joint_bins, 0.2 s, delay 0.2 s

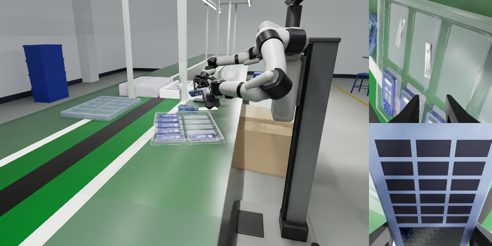R joints -23 57 -17 -82 -50 -70 -22, 463 -246 155, 21 67 -71, 28 66 70, 55. L joints -4 63 -33 -137 -45 -20 -41, 342 16 136, 22 -68 -70, -38 60 -71, 20. Camera 130 1278 477, 25 -91 -32, -96 -26 0

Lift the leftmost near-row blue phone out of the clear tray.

118 114 132 137 95 123 123 38 125 141 125 118 119 135 110 57
